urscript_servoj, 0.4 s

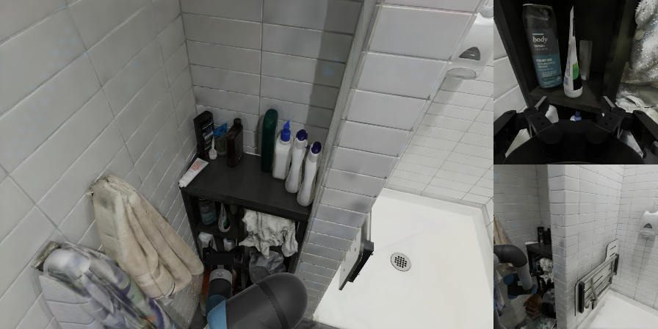R joints -144 -3 74 -232 -118 10, 629 472 -118, 95 10 -30, 10 -99 0, 85. Camera 94 332 924, 67 7 -74, 10 -99 0
servoj([-2.5199, -0.0467, 1.2973, -4.0460, -2.0656, 0.1673])
rq_move(0)

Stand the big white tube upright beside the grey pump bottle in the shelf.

servoj([-2.5177, -0.0552, 1.3033, -4.0478, -2.0652, 0.1637])
